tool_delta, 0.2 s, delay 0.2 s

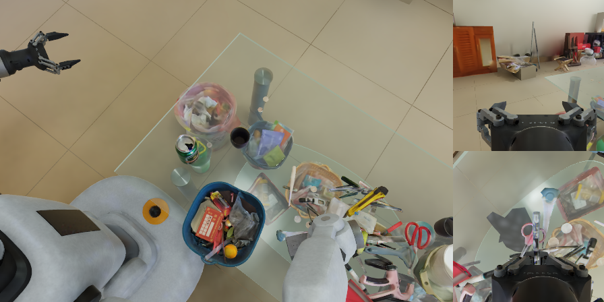R 269 963 24, 19 98 4, -22 0 98, 9. L -463 836 577, 85 27 46, 48 0 -88, 102. Camera 1001, 0 96 28, 100 0 0

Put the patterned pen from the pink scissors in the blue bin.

R514511418500499500491
